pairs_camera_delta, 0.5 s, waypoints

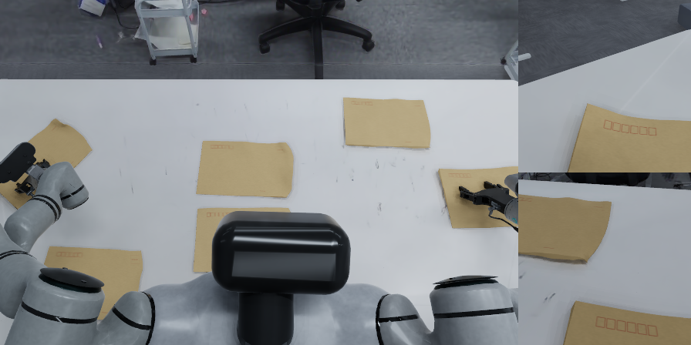R 552 41 1015, -14 -30 95, 98 -17 9, 64. L -590 8 1032, -66 -7 75, 52 -77 38, 64. Camera 944, 0 -45 -89

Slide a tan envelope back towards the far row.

R: position x=-5 y=+4 z=-1 rotation rx=-0.6 ry=+0.1 rz=-0.1 | L: position x=+7 y=+2 z=+0 rotation rx=-0.4 ry=+0.4 rz=-0.1 grip=-1
